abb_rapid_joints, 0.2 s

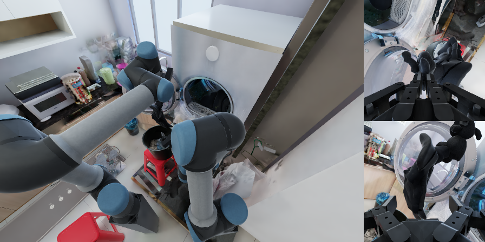R joints -159 -66 148 -252 -87 -30, 389 69 75, 88 44 -17, 46 -74 49, 85. L joints -216 -98 96 -107 -82 67, 517 121 247, 33 -5 -94, -93 15 -34, 6. Camera -128 -27 752, 65 2 -76, 6 -100 3
T_ROB_R: MoveAbsJ [-158.6,-65.7,148.0,-252.1,-87.3,-30.2], vmax, fine, tool0;
T_ROB_R: g_MoveTo 85.0;
T_ROB_L: MoveAbsJ [-215.6,-97.6,96.4,-107.2,-82.0,67.0], vmax, fine, tool0;
T_ROB_L: g_MoveTo 5.7;

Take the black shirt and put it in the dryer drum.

T_ROB_L: g_MoveTo 0.0;
